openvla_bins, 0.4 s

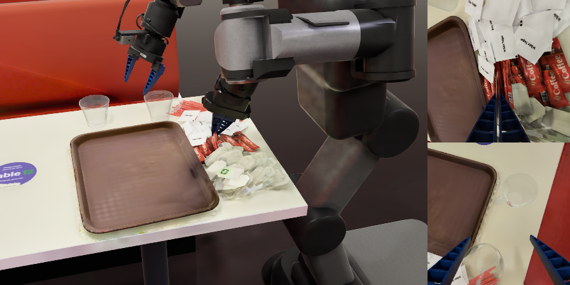R -220 -167 1428, -39 90 21, -61 -42 67, 101. L 3 -26 1299, -35 69 64, 93 23 27, 2. Camera 739, 0 -85 -53

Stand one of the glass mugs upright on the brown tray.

159 123 131 139 127 112 255 128 127 128 128 128 128 0
